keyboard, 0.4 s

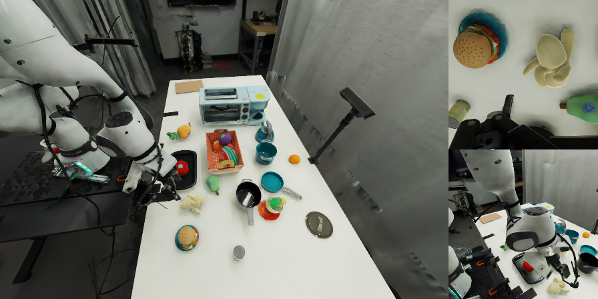R -179 596 297, 27 96 -10, -18 15 97, 89. Camera 763, 0 76 65, 100 0 0

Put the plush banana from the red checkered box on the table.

esc
